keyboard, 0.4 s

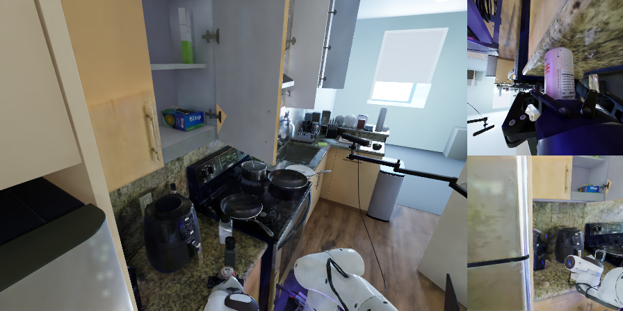R -28 903 713, 10 47 88, -99 0 11, 88. Camera 986, 0 40 92, 100 0 0

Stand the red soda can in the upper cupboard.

> a1 x22
